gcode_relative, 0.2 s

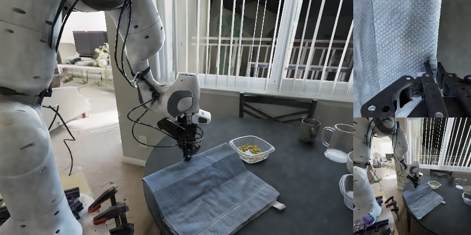R 506 83 79, 0 -2 -100, -4 100 -2, 9. Camera 56 -496 594, 52 75 -41, 82 -57 0

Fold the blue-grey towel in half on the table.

G91 G1 X1.4 Y-30.0 Z26.6 A0.1 B0.1 C-0.4 S0.0
